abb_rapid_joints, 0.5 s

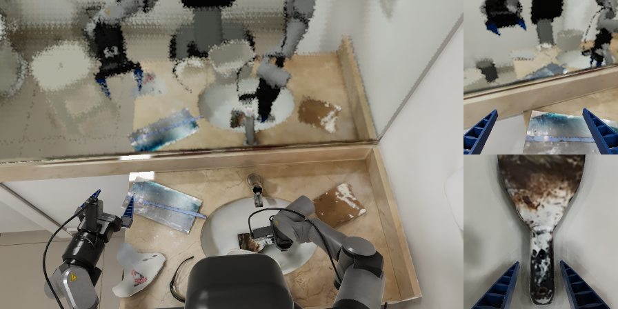R joints -46 -38 64 -61 116 -56 26, 366 -205 -103, -1 9 -100, 99 14 0, 51. L joints 6 10 28 -119 -114 -53 -42, 443 311 216, 93 -26 -26, -27 -96 -1, 101. Camera 17 -22 1259, 46 -2 -89, -6 -100 -1
T_ROB_R: MoveAbsJ [-46.2,-38.1,64.4,-61.3,115.6,-56.4,25.6], vmax, fine, tool0;
T_ROB_R: g_MoveTo 51.0;
T_ROB_L: MoveAbsJ [5.5,9.6,28.4,-119.4,-114.4,-53.0,-42.1], vmax, fine, tool0;
T_ROB_L: g_MoveTo 101.0;

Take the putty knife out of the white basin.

T_ROB_R: MoveAbsJ [-46.3,-35.6,64.3,-56.1,114.7,-54.9,23.1], vmax, fine, tool0;
T_ROB_R: g_MoveTo 0.0;
